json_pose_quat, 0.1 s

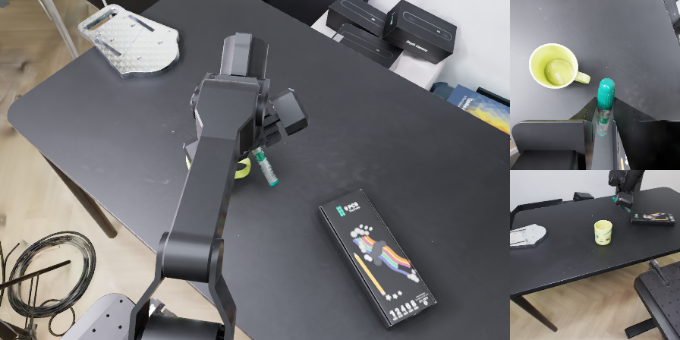R 464 254 188, 40 18 -90, 83 -48 27, 14. Camera 149 5 774, 41 31 -86, 61 -79 0
{"arm": {"position": [0.464, 0.254, 0.188], "rotation": [0.027, 0.832, 0.509, 0.221], "gripper": 0.014}}

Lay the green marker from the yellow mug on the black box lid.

{"arm": {"position": [0.466, 0.193, 0.171], "rotation": [0.092, 0.815, 0.553, 0.148], "gripper": 0.000}}
